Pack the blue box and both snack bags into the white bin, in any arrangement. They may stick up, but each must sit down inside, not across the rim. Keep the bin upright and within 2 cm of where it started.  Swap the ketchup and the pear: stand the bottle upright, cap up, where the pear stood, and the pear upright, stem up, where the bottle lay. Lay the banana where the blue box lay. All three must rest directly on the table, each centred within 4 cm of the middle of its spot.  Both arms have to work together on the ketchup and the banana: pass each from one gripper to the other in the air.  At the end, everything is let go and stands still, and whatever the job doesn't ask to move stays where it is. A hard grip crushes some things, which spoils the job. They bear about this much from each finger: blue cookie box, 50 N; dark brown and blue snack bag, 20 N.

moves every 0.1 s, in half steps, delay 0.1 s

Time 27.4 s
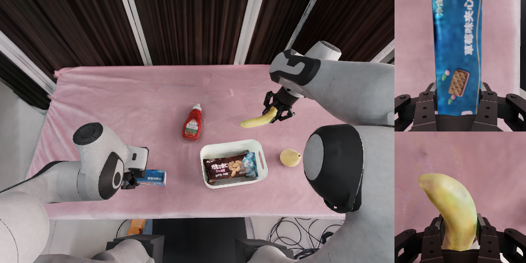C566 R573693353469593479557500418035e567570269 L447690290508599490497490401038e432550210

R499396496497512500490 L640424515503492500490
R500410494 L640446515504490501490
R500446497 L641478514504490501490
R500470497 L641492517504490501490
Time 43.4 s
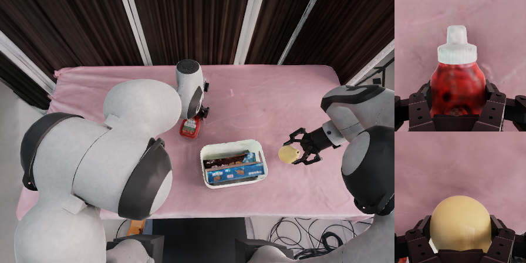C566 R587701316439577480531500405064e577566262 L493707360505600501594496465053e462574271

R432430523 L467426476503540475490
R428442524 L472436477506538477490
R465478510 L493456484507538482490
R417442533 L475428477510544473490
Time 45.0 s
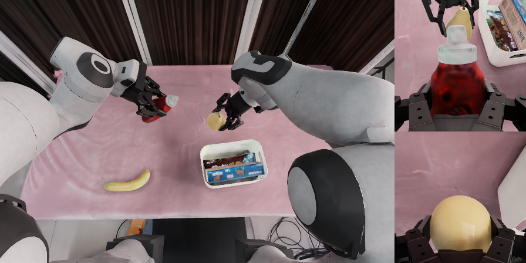C566 R514689345439577480531500405064e555567264 L470658345564577498497500400053e436552241

R387588554 L501492501
R422562541 L503494500
R452544528 L501494499
R483522514 L501494499
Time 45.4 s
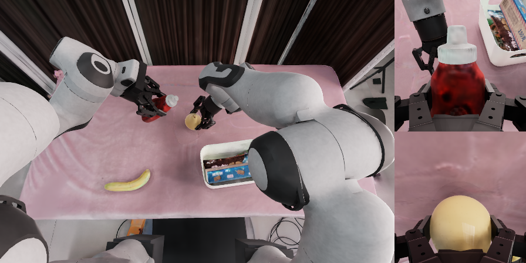C566 R493707354439577480531499405064e547581278 L470658345564577498497500400053e436552241

R496512507
R501510501
R501510501
R501508501
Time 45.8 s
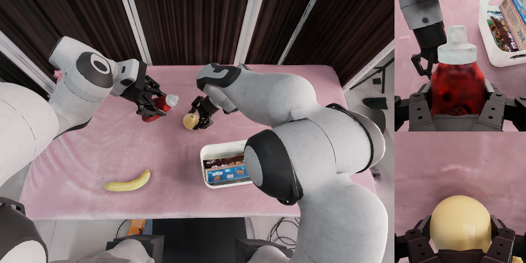C566 R491709355439576480531499405064e547583280 L470657345564577498497500400053e436552240

R501508501
R501506501
R501506501
R501506501
R501506501
R501506501
R501506501
R504504501500500500521
R506502503500500500521
R523482508501500499521
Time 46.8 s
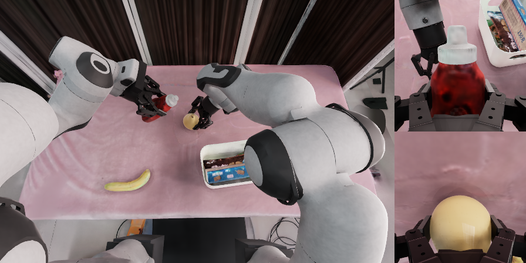C566 R491709355439576479531499405067e547583280 L470657345564577498497500400053e436552240

R538458513503500500514
R554426517501500501505
R562416514
R548428508504494501500
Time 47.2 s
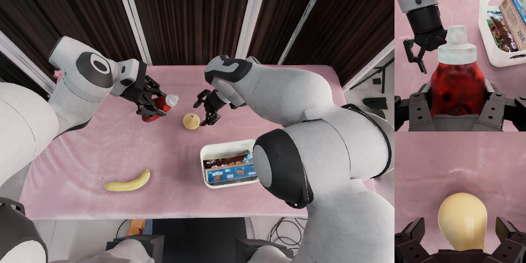C566 R499701359438576481531501405085e550579277 L470657345564577498497500400053e436552240

R528436500510490504500
R497426483527476510500
R482408470544464516500
R470378459559454523500
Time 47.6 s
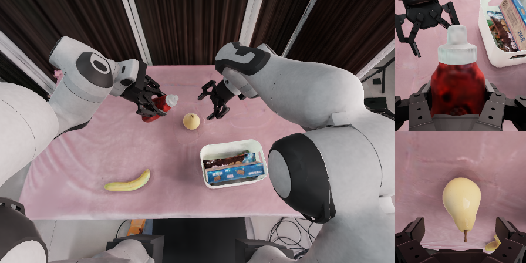C566 R502686358436575483543516411085e554572270 L470657345564577498497500400053e436552240

R467368453569448524500
R467366453572448521483
R467368453574450520483
R469376458566458516486
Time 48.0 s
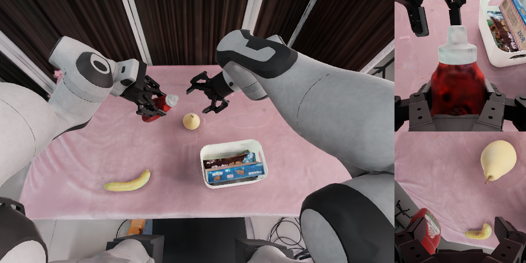C566 R495658350429570494564561454077e556558251 L470657345564577498497500400053e436552240

R476386462558464513500
R487418476540476506500
R493444484523486506500
R501480493510494501500
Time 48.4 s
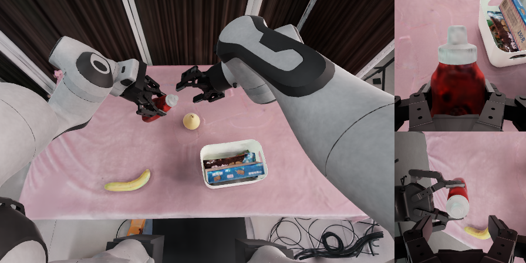C566 R489637344424565502564576495068e556552234 L470657345564577498497500400053e436552240

R503494494
R504498496
R503496497
R503498497
R503498497
hold
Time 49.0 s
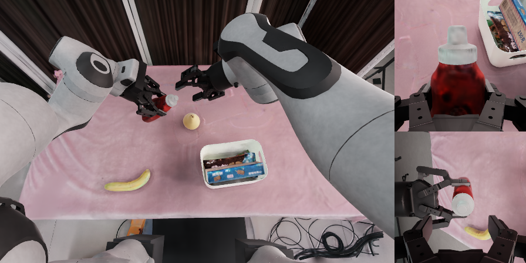C566 R489635344423564503564577498068e556552232 L470657345564577498497500400053e436552240

hold
hold
R497508503
R492514506
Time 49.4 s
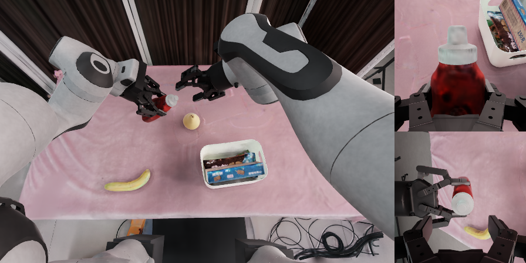C566 R489635343423564503564577498068e556552233 L470657345564577498497500400053e436552240

R465536510
R441552511
R431558510
R439550507
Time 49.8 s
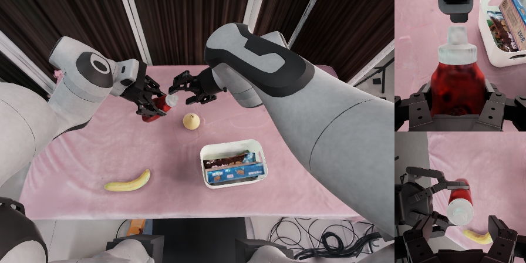C566 R481643344424565502565576497068e555553237 L470657345564577498497500400053e436552240

R463526506
R476516504
R490506504501500501460
R493504504501500501460
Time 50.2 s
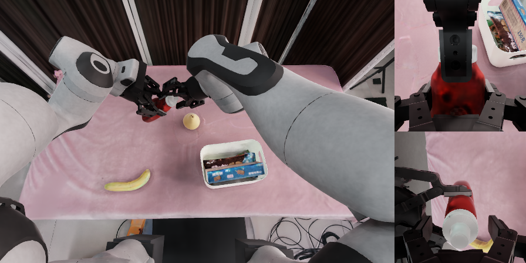C566 R474649345424565503565576498066e552555242 L470657345564577498497500400053e436552240

R497502503500500500460
R497500503500500500460
R497500503500500500460
R497498503499500501462
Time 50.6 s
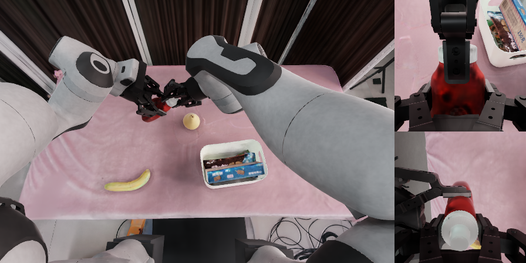C566 R474650345424565503565576498037e552555243 L470657345564577498497500400053e436552240

R497498503499500501463
R499498501499500501463
R499498501499500501463
hold
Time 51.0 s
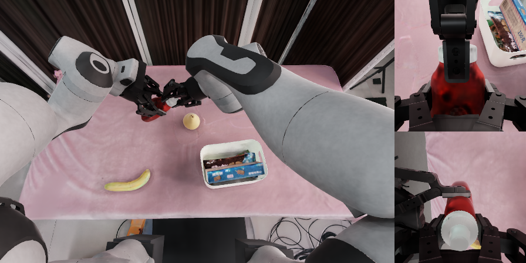C566 R474650345424565502565576498037e552555243 L470657345564577499497500400053e436552240

hold
hold
hold
L500500500500502500533
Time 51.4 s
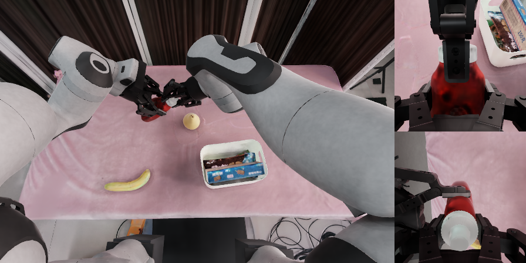C566 R474650345424564502564576498037e552555243 L470657345564577499497500400053e436552240

L499498499500502500533
L483480500500502500533
L467464501499500499525
R503484494 L448436504500498500517
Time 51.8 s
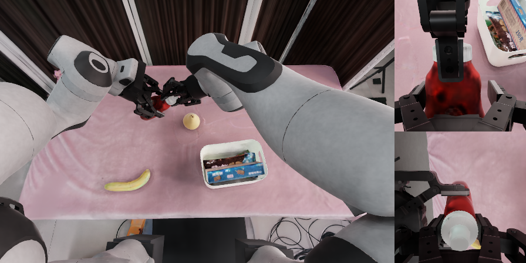C566 R473649345423564502564577497037e552555243 L469655345564576498496501400072e436552239

R510460499 L435432500499498501509
R533454493501500493490 L446444500
R555474484500500489490 L456456501
R596500472499500482490 L476480501
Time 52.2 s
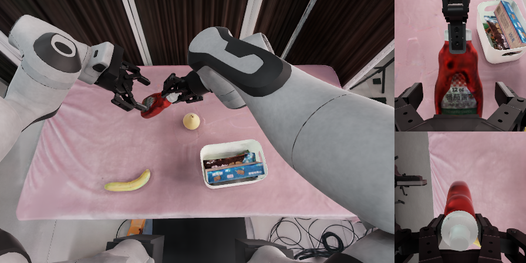C566 R477644345425566502566575498037e553554239 L458642345565576499497501400085e434551235

R620502467499500479490 L486492500
R640496462499500473490 L493502499
R641494460497500472490 L494504500
R640498459497500472490 L494502500
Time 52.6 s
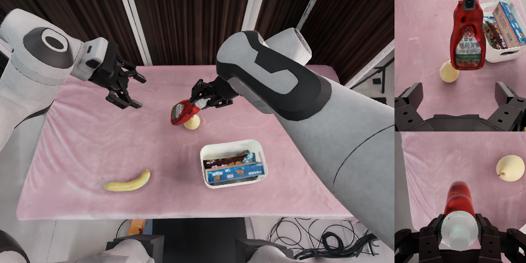C566 R502644338437578502578563497037e557551228 L457640345565576498497501400085e434551235

R640500462497498472490 L494502500
R641498460497498472490 L496502501
R640498462497500472490
R640498462499500473490
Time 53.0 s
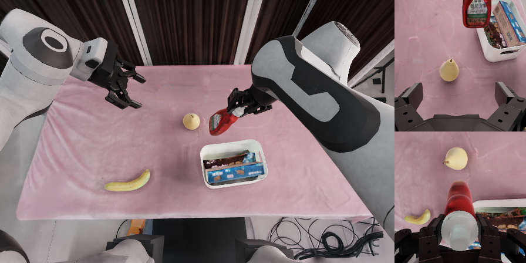C566 R531644331454589500589546497037e559550217 L456640345564576498497500400085e434551235

R641498460499500473490
R641506460497500472490
R641516460499500470490
R639546460497498472490
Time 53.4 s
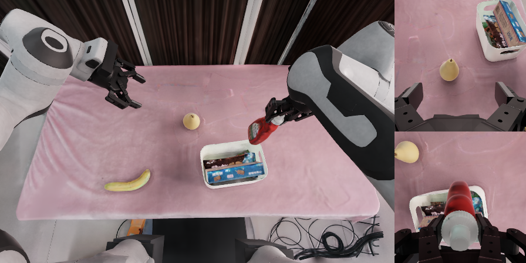C566 R561645323473596499596527496037e560550211 L456640345564577498497500400085e434551235

R636568463499498473490
R617596470500498477490
R598606479500498480490
R557604489501500487490
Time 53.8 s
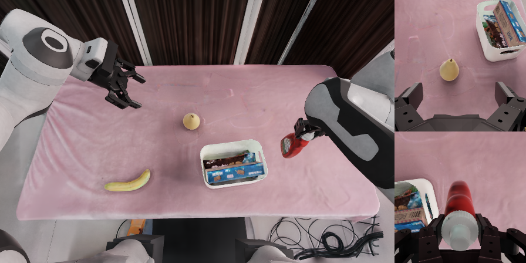C566 R587661316490599497599510496036e561550213 L456640345564577498497500400085e434551235

R531594494501500493490
R508568500
R503552500
R503528503
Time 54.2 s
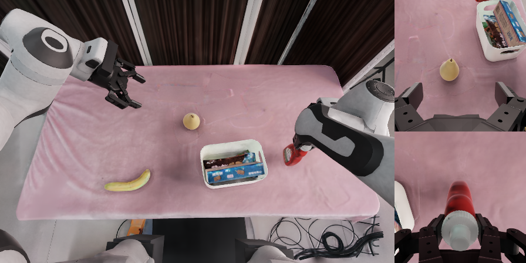C566 R593679314494600497600506496036e564550223 L456640345564577498497500400085e434551235

R501520501
R501510501
R501504501
hold
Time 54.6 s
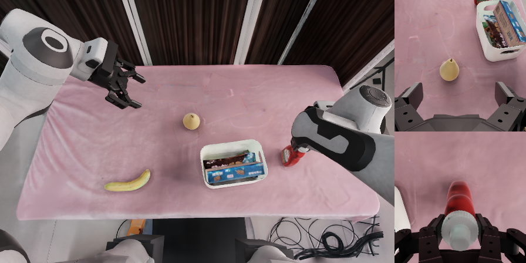C566 R593684315494600497600506496036e565551227 L456640345564577498497500400085e434551235

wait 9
R499504499
R499506499
R500506500
R500504503
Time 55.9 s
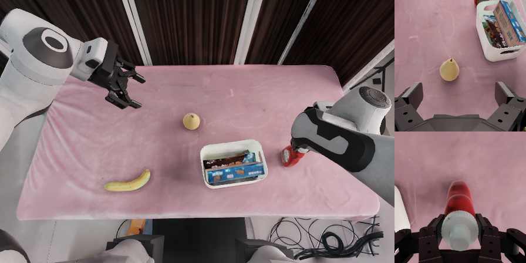C566 R593684314494600497600506496036e565551227 L456640345564577498497500400085e434551235

R501504504
R500504503
R500504503
R500502503
R500502503
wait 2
R500502500500500500538
R500500500500500500538
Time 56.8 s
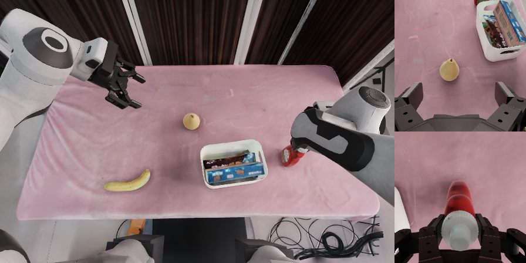C566 R593684315494600497600506496036e566551227 L456640345564577498497500400085e434551235

R501482501500500500539
R503462500499500499531
R504424499499500499521
R507402496499500499512
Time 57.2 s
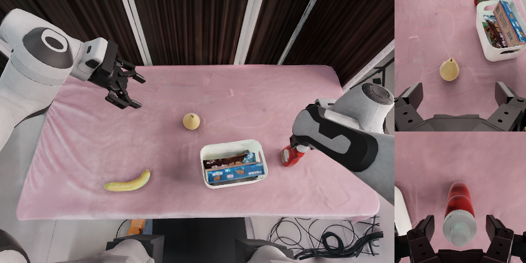C566 R593681316494600498600506496062e565551226 L456640345564577498497500400085e434551235

R507402496
R507416496
R504452496
R503474494
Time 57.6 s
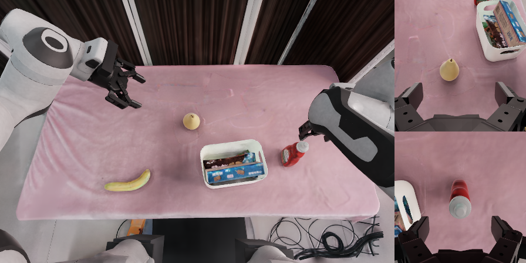C566 R594661316495600498600505497075e562550214 L456640345564577498497500400085e434551235

R501494493
R503498494
R503498494
R503498494
R503498494
R503498494
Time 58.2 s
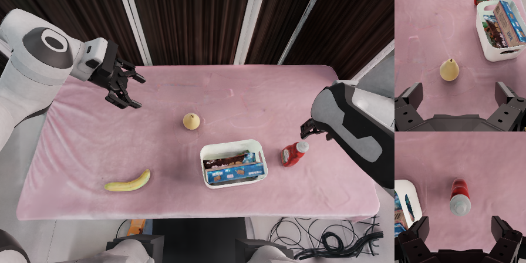C566 R594660316495600498600505497075e562550213 L456640345564577498497500400085e434551235

R501496496
R500498497
hold
hold
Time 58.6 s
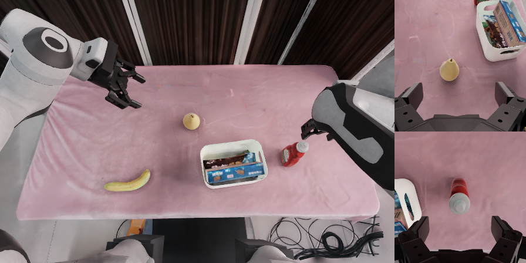C566 R594659316495600497600505496075e562550213 L456640345564577498497500400085e434551235

hold
hold
hold
hold
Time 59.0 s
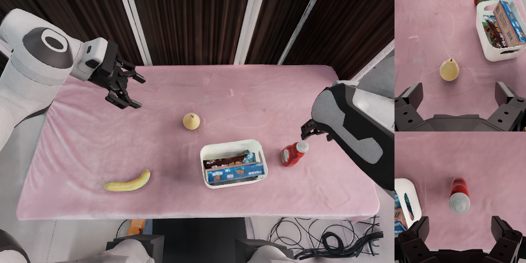C566 R594659315495600497600505496075e562550213 L456640345564577498497500400085e434551235

hold
hold
hold
hold
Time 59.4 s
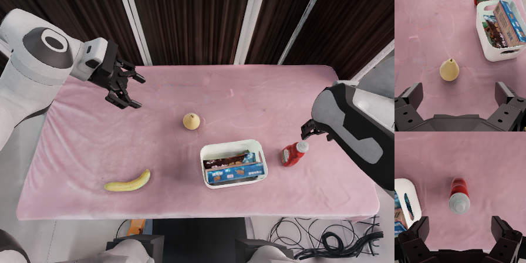C566 R594659315495600497600505496075e562550213 L456640345564577498497500400085e434551235

hold
hold
hold
hold
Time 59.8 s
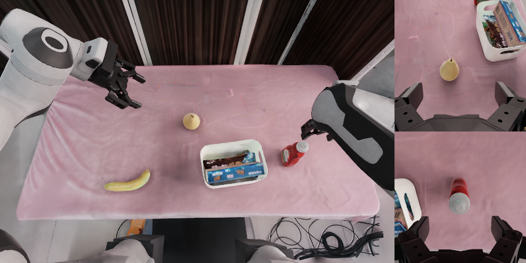C566 R594659315495600497600505496075e562550213 L456640345564577498497500400085e434551235

done
